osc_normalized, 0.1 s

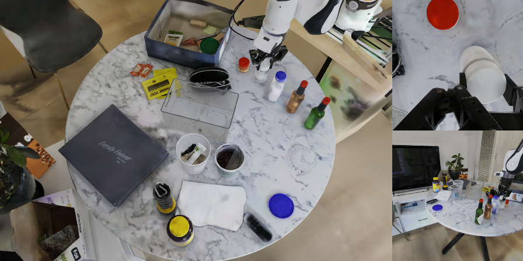R 436 -77 106, -1 0 -100, -84 55 1, 47. Camera 1135 309 1049, -30 -34 -89, -74 67 0

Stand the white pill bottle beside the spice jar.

[0.000, 0.000, -0.023, 0.000, 0.000, 0.000, 0.86]
